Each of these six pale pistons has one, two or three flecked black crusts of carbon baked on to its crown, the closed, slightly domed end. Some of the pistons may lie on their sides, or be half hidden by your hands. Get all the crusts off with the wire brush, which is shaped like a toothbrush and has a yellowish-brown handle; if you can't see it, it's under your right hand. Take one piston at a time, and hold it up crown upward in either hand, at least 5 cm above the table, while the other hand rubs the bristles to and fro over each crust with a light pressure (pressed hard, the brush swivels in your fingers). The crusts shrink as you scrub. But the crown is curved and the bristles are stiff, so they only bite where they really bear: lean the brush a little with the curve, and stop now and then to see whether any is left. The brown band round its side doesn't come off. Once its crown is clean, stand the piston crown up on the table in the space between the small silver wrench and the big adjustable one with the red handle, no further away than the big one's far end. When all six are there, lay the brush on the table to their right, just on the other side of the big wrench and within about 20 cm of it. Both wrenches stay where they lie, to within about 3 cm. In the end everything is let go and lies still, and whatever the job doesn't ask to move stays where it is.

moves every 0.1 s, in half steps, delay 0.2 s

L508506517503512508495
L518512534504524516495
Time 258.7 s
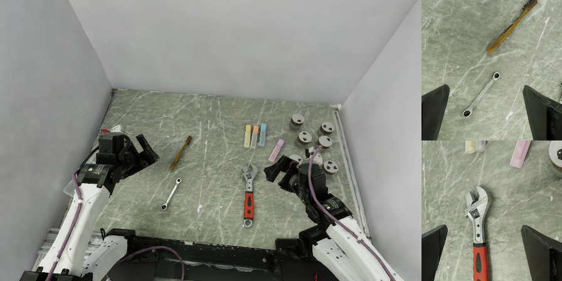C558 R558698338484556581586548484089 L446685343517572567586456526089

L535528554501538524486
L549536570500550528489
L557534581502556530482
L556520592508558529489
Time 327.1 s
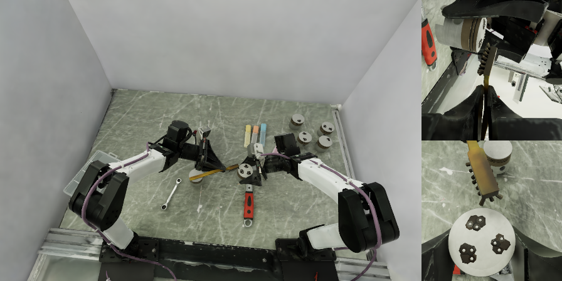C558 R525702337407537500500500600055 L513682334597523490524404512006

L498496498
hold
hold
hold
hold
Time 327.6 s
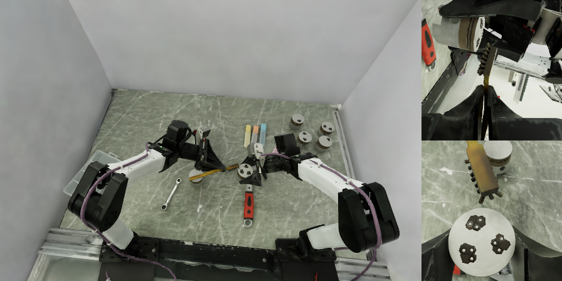C558 R525702337407537500500500600055 L513681334597522491523403511006

hold
R502504500
R502504500
R502504498 L526514501506500511495
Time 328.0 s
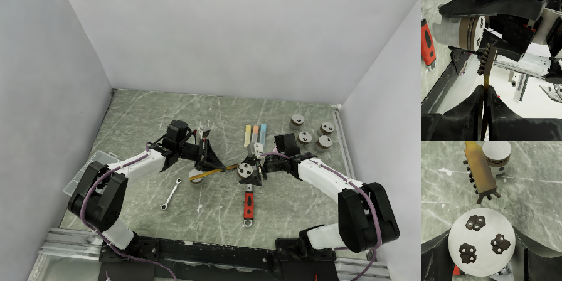C558 R525702337407536500500500600055 L513681334597522491523403511006

R502504498 L555524503513500521495
L583520501519506520495
L595522502520510516495
L563546504512504515495
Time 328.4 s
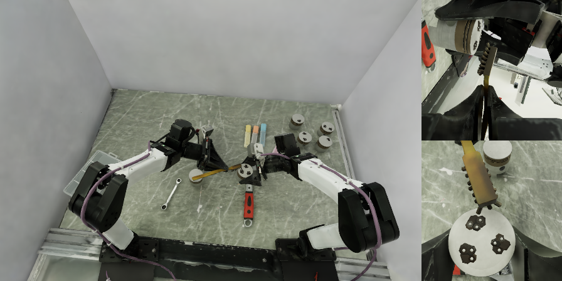C558 R525702337407537500500500600055 L517680334596526490527404508006

L529564504506500511495
L495564491500498512495
L481560474498498512495
L498546500499498510495
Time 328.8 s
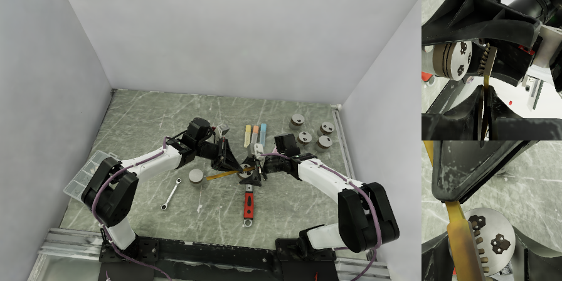C558 R525702337407537500500500600055 L527681333594531488531405501006

L522524529503498506495
R501496504 L519512524506500503495
R501496504 L509516507508500503495
R501496504 L486532474503502508495
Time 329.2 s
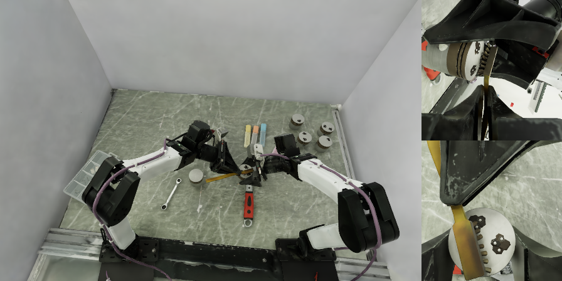C558 R525703337407537500500501600055 L527684333594533489534406502006

R501496504 L474538455499502510495
R501496504 L494526485501502508495
R501496504 L519514520503500506495
R501494504 L518514518505502505495
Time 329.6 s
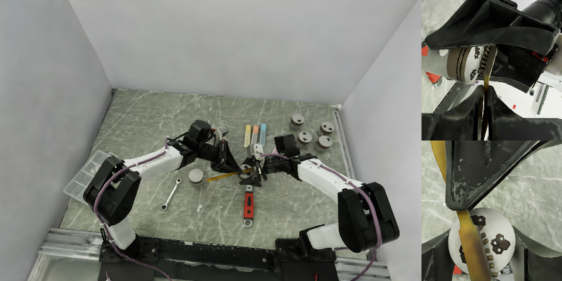C558 R525703337407537500500501600055 L527685332593535490535406501006

R498494502 L510516503508502503495
R498494502 L489520463500506502495
R498496502 L478518440492510501495
R500496502 L479500460479512493495
